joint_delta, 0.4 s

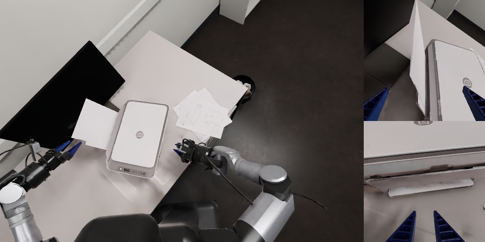R joints -45 -57 81 -92 -22 -13 -61, 374 -52 105, 38 82 -43, 91 -42 0, 26. L joints 4 49 34 -98 96 65 114, 423 411 307, 77 -44 -45, -26 -88 40, 103. Camera 204 -193 1062, 32 9 -95, -10 -99 -12

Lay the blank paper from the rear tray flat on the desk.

R500500500500500500500499 L486499482507490490498464
